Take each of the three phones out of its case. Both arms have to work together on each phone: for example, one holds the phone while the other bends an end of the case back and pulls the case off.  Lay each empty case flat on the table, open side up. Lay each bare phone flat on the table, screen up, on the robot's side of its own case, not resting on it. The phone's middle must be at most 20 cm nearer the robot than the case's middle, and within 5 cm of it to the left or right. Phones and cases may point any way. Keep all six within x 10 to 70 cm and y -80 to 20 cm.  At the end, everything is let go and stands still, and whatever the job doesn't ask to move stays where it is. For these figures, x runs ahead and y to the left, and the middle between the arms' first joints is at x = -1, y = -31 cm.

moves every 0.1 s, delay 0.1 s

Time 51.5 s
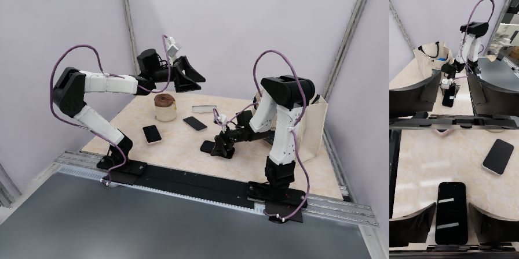C535 R524666449419547535539500592086 L510582443596484477476497403072

R501505496
R502505496
R502505496
R502505496
R502505496
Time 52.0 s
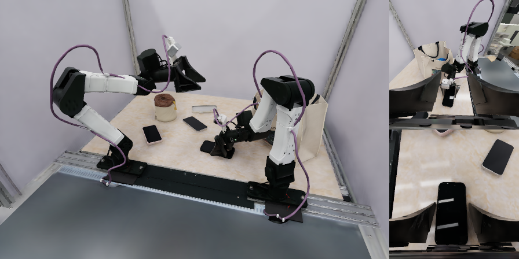C535 R524666449419546535539500592086 L510582443596484477476497403072

R501505496
R502505496
R501504496
R501504496
R501504496
R501504497
R501503497
R501503498
R501503498
R501503497
R501503498
R501503498
R501503497
R501503497
R501503497
R501503497
R501503497499500499474
R501503497499500499474
R500503497499500499480
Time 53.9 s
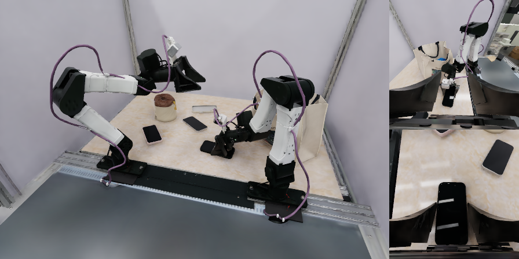C535 R524666449418546535539500592078 L510582443596484477476497403072

R501503498498500499487
R501503498498500499486
R502503498498500499486
R501501498499500499490
R501499498
R501493499502500500490
R501487500504500501490
R501477501507500502490
R499468503510500504490
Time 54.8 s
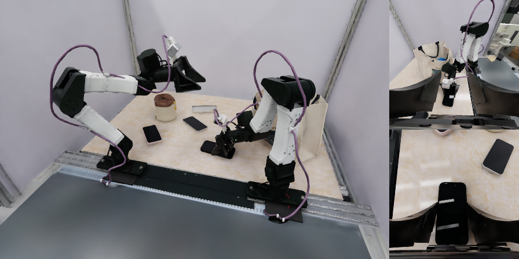C535 R525666448419547535540500592075 L510582443596484477476497403072

R496460506513499506490
R493451511516498509490
R488438515519497513490
R485426519522496517490
R483429522523496517490
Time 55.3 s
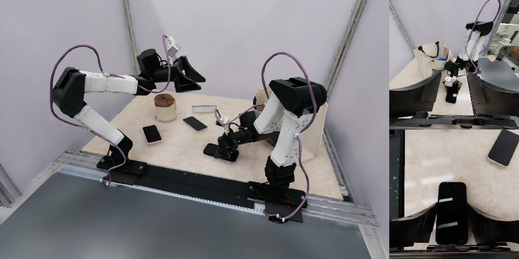C535 R527664442421550535541502591075 L510582443596484477476497403072

R481423519522494520490
R482419514520493522490
R483425514520493520490
R483419513521493522490
R482417510520492523490
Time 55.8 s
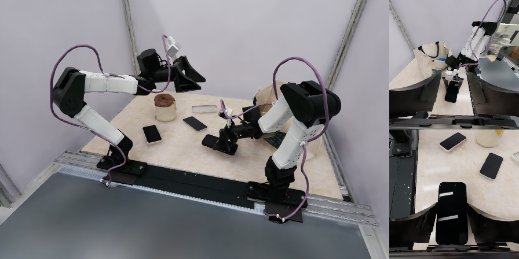C535 R525652443416539536540503591075 L510582443596484477476497403072

R484425510519492520490
R484416509521491522490
R485424511522492519490
R487430513522493517490
R486422511523493519490
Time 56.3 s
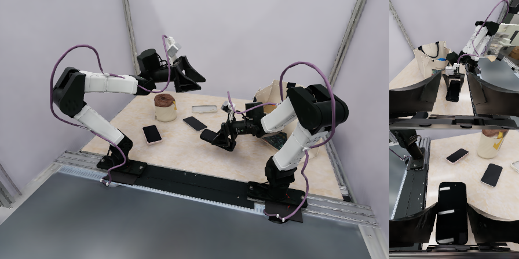C535 R523645441411531534538510592075 L510582443596484477476497403072

R488425512523494517490
R489428513524494516490
R491433514525494514490
R489424512524494516490
R490426512524494515490
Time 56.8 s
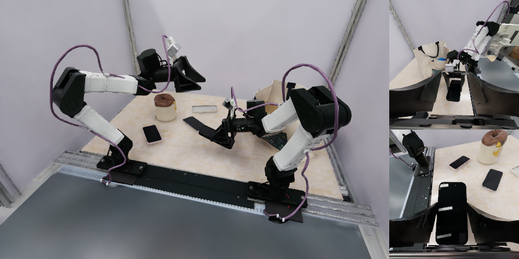C535 R521640440408524532536514592075 L510582443596484477476497403072

R490427513525494514490
R488416511526493516490
R489419512526494515490
R489421513527494515490
R491428512527494513490
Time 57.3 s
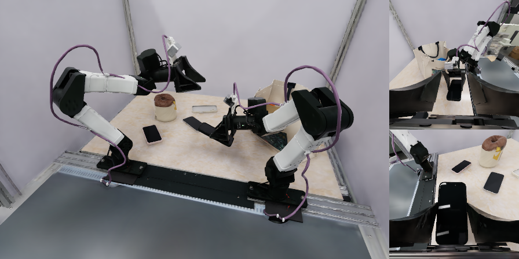C535 R520635439407520531534518592075 L510582443596484477476497403072

R489419509526493515490
R490422509526494514490
R490423510526494514490
R492428509527495513490
R492433508526495511490
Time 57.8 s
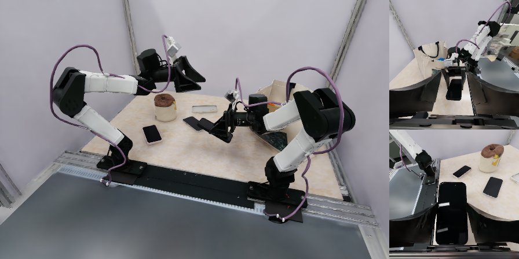C535 R519630440406515530533519592075 L510582443596484477476497403072

R490422507527494513490
R491422507527494512490
R492428508526495512490
R492433505523495511490
R492436503519496511490
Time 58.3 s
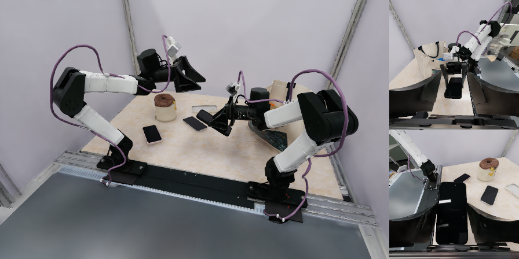C535 R518622441405509529530516594075 L510582443596484477476497403072

R492434503519496511490
R492432503520496510490
R493436503520497509490
R493440502519497508490
R494444502518498507490
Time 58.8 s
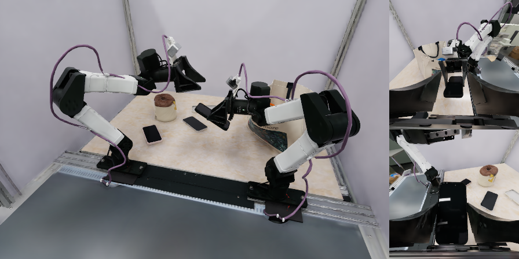C535 R517615441404505528528516595075 L510582443596484477476497403072

R495446502517498507490
R496448503518499507490
R496448504518499507490
R496448503518499507490
R497448504518499507490
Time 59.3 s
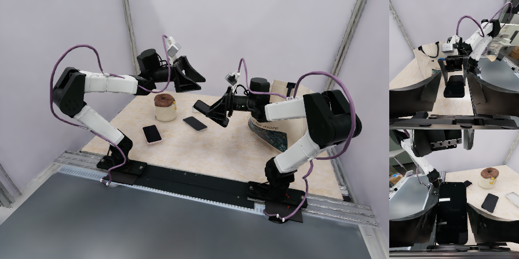C535 R515611441404504526526516595075 L510582443596484477476497403072

R498450504519500507490
R498453503519500507490
R498454503519500507490
R498454503519500508490
R498454504519500508490
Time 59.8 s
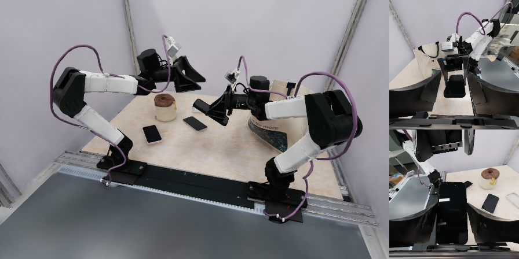C535 R515609441403505525526517595075 L510582443596484477476497403072

R499457504518500507490
R499464503516500506490
R499475502513500505490
R499486501509500503490
R499493501506500502490
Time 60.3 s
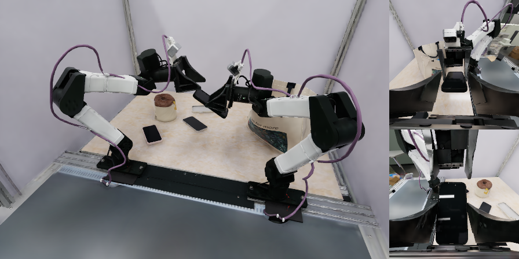C535 R515599441403497525525506597075 L510582443596484477476497403072

R500497501504500501490
hold
hold
R500504501
R500505501
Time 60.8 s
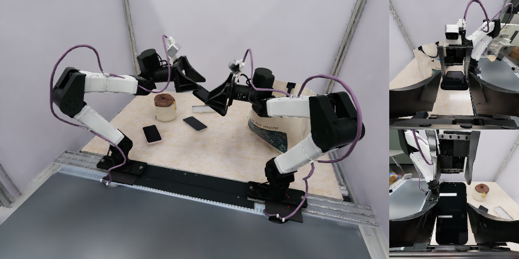C535 R514597442403493525525501597075 L510582443596484477476497403072

R500505501
R500505501
R500505500
R500505500
R500504500
R500504500
R500504500
R500504500 L501500500501501499500
R500503500 L503505500
R500503500 L504509500
R500502500 L504514500
L502518501
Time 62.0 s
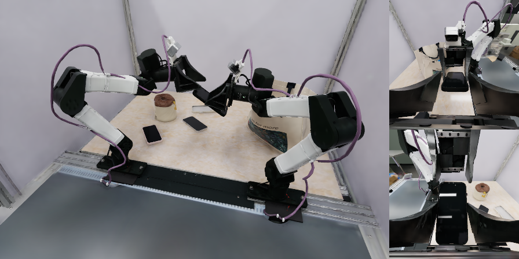C535 R514597442403494525525502597075 L511582443596483476476499403072

L500521501
L498522502
L496521503
L495520503
L495516504
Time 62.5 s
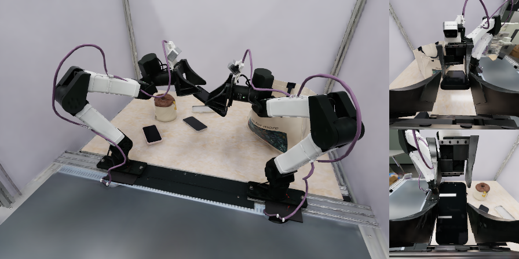C535 R514598442403494525525502597075 L511586443595483475475501403072

L495516504
L494517505497500502500
L494518505497500503500
L493520505496500503500
L493520505496500503500
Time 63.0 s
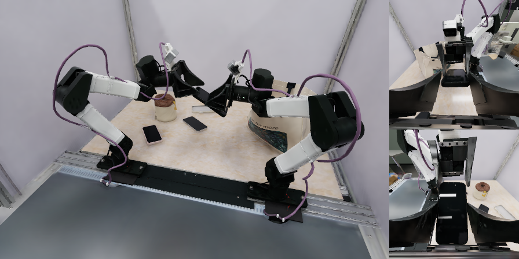C535 R514598442403495525525503597075 L509587444595482474475503403072

R500498499 L495519504496499503500
R500498499 L497517504496499503500
R500498499 L499516503496499504500
R500498499 L499516503496499504500
L499516503495499504500
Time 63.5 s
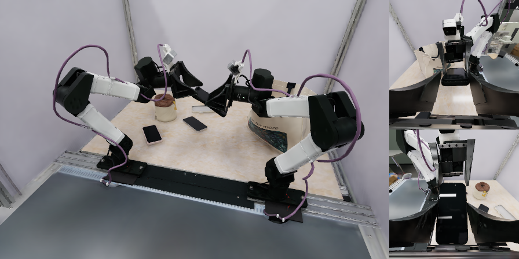C535 R514598442403495526526503597075 L508588444595481474474503403072

L499516503495499504500
R500498500 L499515503496499504500
R500496500 L500512503497500503500
R500495500 L500509502498500503500
R500494500 L500507502498500502500
R500494500 L500504501
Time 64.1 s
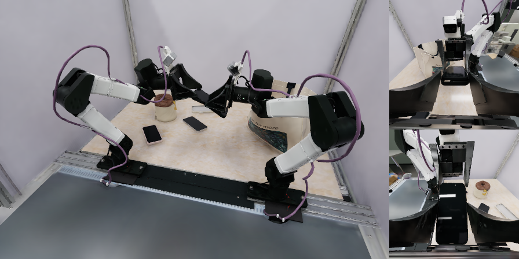C535 R514600442404496526526504596075 L507590444595482475475501403072

R500494500 L500504501
R500494500 L500503501
R500494500
R500494499
R500494499
R500494499501499499490 L500502500500500503500
R500494499500499496490 L500503501501500505500
R500494499499499493490 L500504501502500508500
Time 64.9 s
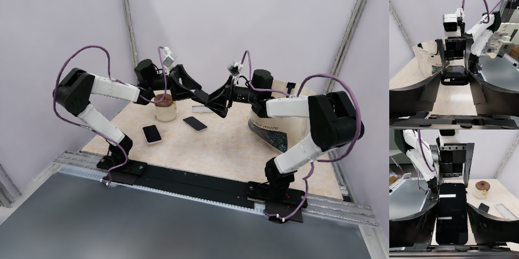C535 R514600442404496526526504597075 L507592444595483475475499403072

R501492499499500489490 L500503501505500510500
R501491499499500487490 L502500500507500511500
R502492497498500486490 L503503500507501512500
R501498496496500485490 L504504498506501513500
R502503495495500484490 L504507497506501514500
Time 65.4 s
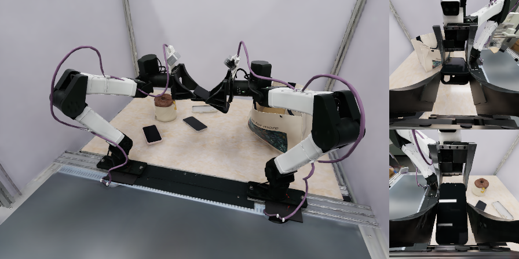C535 R515597443404506526526502596075 L506593445597494476476499403073

R502505494493499484490 L505509496506500514500
R502506496493499483490 L505509498506499514500
R502506497493500483490 L506509499505499515500
R502506497493500483490 L507509499505499515500
R502504496494500484490 L507508498505499515500
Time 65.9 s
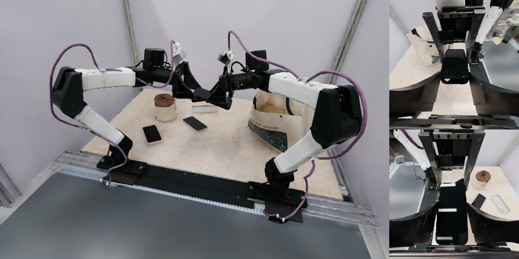C535 R515596443406523525526501596075 L507593445596509475475501403072

R502502496495499484490 L507507498506498515500
R501501496496499486490 L506505498506498513500
R501500497497499488490 L505502499506498511500
R500500497498498492490 L503501499505499507500
R500499497498498496490 L503498499504499504500
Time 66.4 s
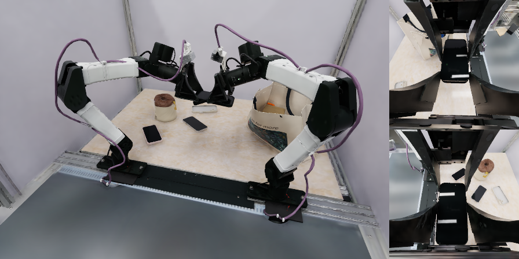C535 R516597442413542525528502596075 L509596444593527476475499403072

R500498497499498498490 L502496499504500502500
R500497496 L502494499504500501500
R499496496 L502493499504500500500
R499497496 L502493499503500499500
R499498497 L502496500
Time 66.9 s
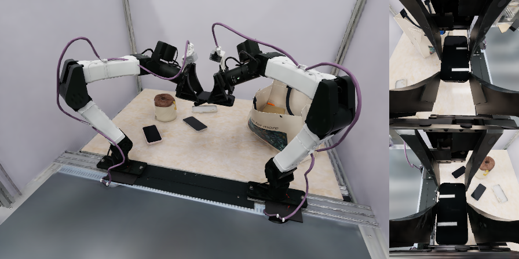C535 R516597442414545524528501596075 L510597444592531477475500403072

R498499498 L501497501
R498499498 L501497502
R498499498 L501498502
R498500498 L501498501
R498500498 L501498501
R498500498 L501498501
R498500498 L501498501
R498499498 L501498501
R499500498 L501498501
R499500498 L501498501
R498500498 L501498501501500499485
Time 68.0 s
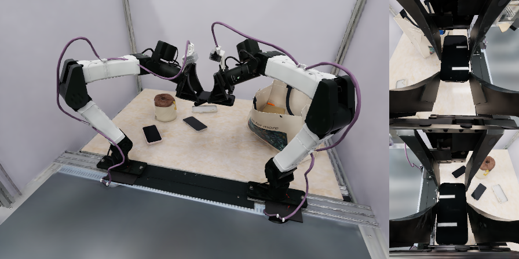C535 R516597442414546524527501596075 L510597444592531477475500403072

R499500498 L501498501501500499485
R499500498 L501498501501500499486
R499500498 L501498501501500499486
R499500498 L501498501501500499486
R499500498 L501494500498500503490
R499500498 L501490500495499507490
R499500498 L501486499490499512490
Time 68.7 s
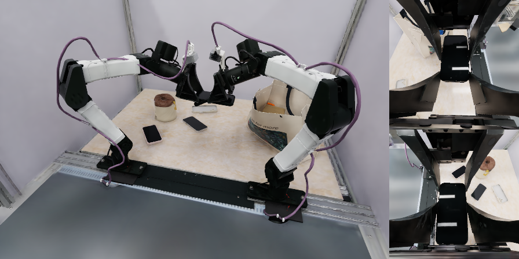C535 R516596442414545524527501596075 L510597444592532477476500403072

R500502498 L501484497486499514490
R501503499 L502485497484499514490
R501503499 L501487497483498512490
R501503499 L501490497484498510490
R502503498 L499495497484498509490
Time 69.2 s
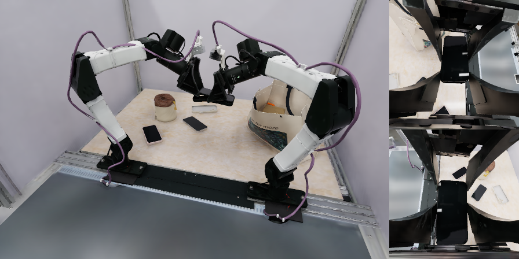C535 R516596442413544524527502596075 L510592444586543473477486404072

R502503498 L499495497488498506490
R502503499 L498494496492499504490
R503503499 L498493497498499501490
R504503499 L497492497502500499490
R504504499 L498491498506501498490
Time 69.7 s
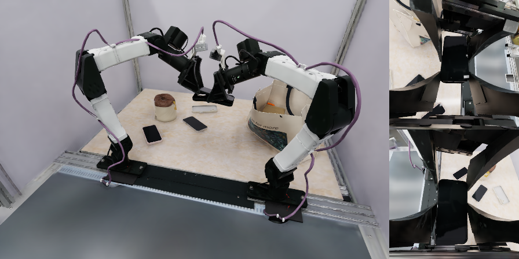C535 R515596442413544523526503596075 L510591444583547471479477405072

R505504499 L497489498509501497490
R505504500 L498489498508501497490
R505504500 L498489499506501497490
R505504500 L498489500503500497490
R505505500 L498489499502500497490
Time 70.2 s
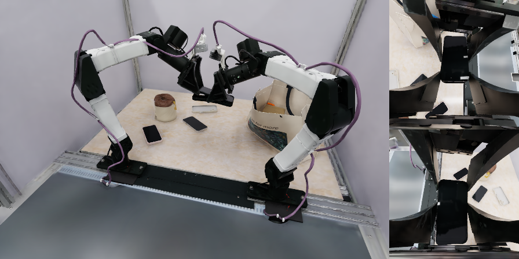C535 R515595441412543522525502597075 L510591443583549473478484404072

R505505500 L498489499501501497490
R505504500 L499489499501501497490
R505505500 L499490499501501497490
R504506500498502498490 L499492498
R503508499497502498490 L499494499
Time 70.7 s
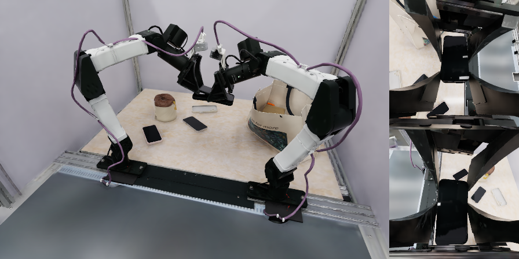C535 R515594441412542522524500597075 L510590443583549474478486404072

R503508499496502498490 L499494498
R503508499496502498490 L499495498
R503508499496502498490 L499495499
R503508500496502498490 L499495499
R503508500497502498490 L499496499
R503508501497502498490 L500497499
R503507501497502498490 L500498499
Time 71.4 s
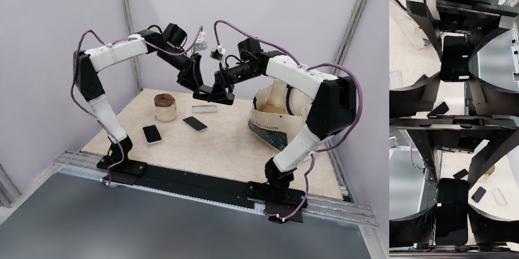C535 R515594441412542522524500597075 L510589443583548474478486404072

R502506501498502498490 L500498500
R501505501 L500498500
R501504502 L500498500
R500503502 L501498500
L501498499
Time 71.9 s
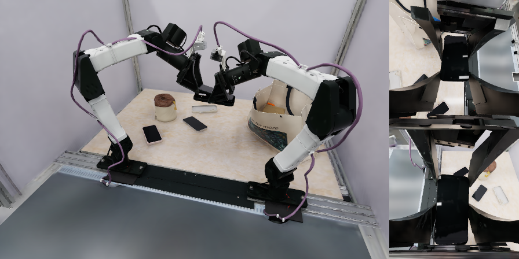C535 R516596441413544522525502597075 L509589443584548474478486404072

L501498499
L501499499
R499499502
R499499502
R499499501
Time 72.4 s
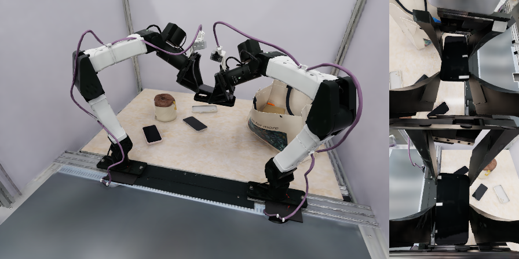C535 R516596441413545523526502596075 L509588443584548474478486403072

R499499501
R499499501
R499499502
R499499501
R505499500 L495500500503500498490
R511499498 L489500502506501496490
R521500495 L478498504508501492490
R529500491 L470500506509502491490
R536499486501497500490 L465505506506502491490
R538498482501496501490 L464506505504504491490
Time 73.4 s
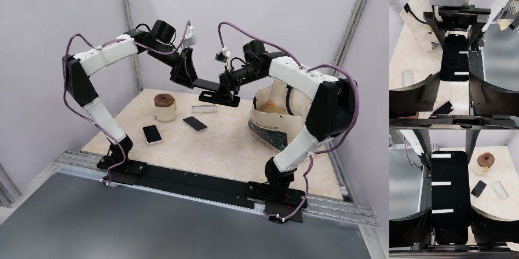C535 R523597442415545525530503595075 L503584446589541481480498402072

R530499483501495501490 L476510501501505495490
R521498483501494501490 L488513497498506499490
R512496491501496502490 L498516492496507502490
R509495501501500502490 L500519492494506504490
R501492518502507502490 L497520494493504505490
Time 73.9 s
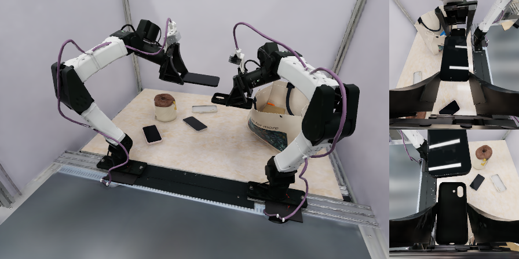C535 R533599440415547526531503595075 L495581449593533483479508402072

R494491531502512502490 L494521496493503506490
R491491533502512501490 L493519497493502506490
R488494540501516501490 L485520500494501505490
R486495545501519500490 L478521501495501505490
R487493543502519500490 L477521500495501504490
